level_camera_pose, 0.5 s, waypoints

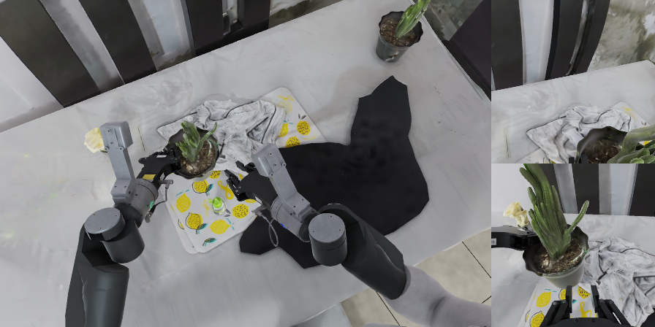R -21 784 265, -62 47 62, 75 16 64, 23. L -165 797 319, 21 55 81, 96 -26 -7, 8. Camera 973, 0 94 34, 100 0 0
R495696316438547562575516564023 L459699330521555581596474493008

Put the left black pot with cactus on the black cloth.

R490689322456555571590526535024 L459699330521555581596474493000
